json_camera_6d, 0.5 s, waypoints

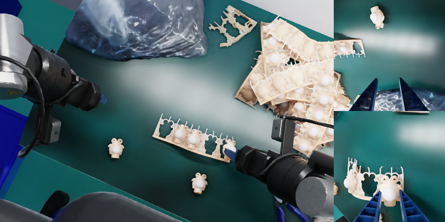R 146 95 1030, -51 -23 83, 79 25 55, 25. L -147 -28 965, 37 22 90, -84 -32 43, 32. Camera 1073, 0 -16 -99
{"right": {"position": [0.146, 0.095, 1.030], "rotation": [0.337, -0.940, -0.056, 0.794, 0.252, 0.554], "gripper": 0.025}, "left": {"position": [-0.147, -0.028, 0.965], "rotation": [-0.385, 0.921, -0.065, -0.844, -0.322, 0.428], "gripper": 0.032}}

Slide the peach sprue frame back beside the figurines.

{"right": {"position": [0.140, 0.095, 1.044], "rotation": [0.343, -0.937, -0.066, 0.796, 0.253, 0.550], "gripper": 0.000}, "left": {"position": [-0.147, -0.029, 0.964], "rotation": [-0.384, 0.921, -0.065, -0.845, -0.322, 0.427], "gripper": 0.031}}
